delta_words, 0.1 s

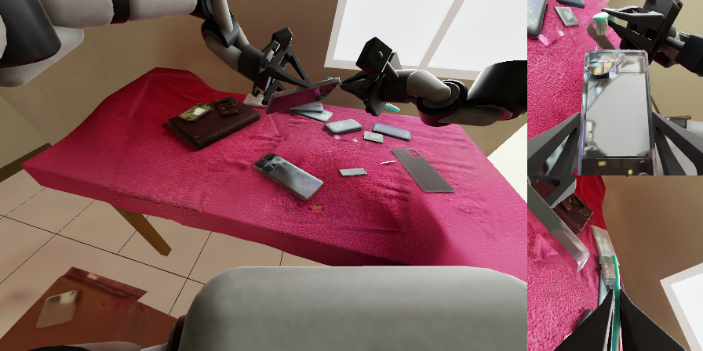R 195 164 455, -58 27 77, 42 -72 56, 6. L 74 163 406, 86 41 -30, 18 -80 -57, 72. Base. Camera 329, 0 72 70, 100 -1 0

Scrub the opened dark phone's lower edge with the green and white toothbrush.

R right 3 down 2 tipaway 3 cw 1 tipright 1 close 6 L right 3 up 4 near 1 tipnear 3 ccw 1 tipleft 1 close 17 B500500500
